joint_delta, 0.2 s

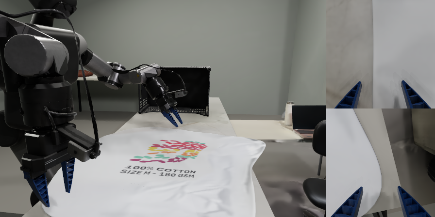R joints -91 -103 106 -99 75 -61 118, 309 -448 62, 2 1 -100, -26 -96 -2, 49. L joints -35 52 -28 -106 -136 -65 -117, 503 210 36, 59 -18 -79, -28 -96 1, 55. Camera 590 -854 337, -14 97 -21, 99 15 0

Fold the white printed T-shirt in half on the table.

R505503504499504505501501 L503503502496501501500501
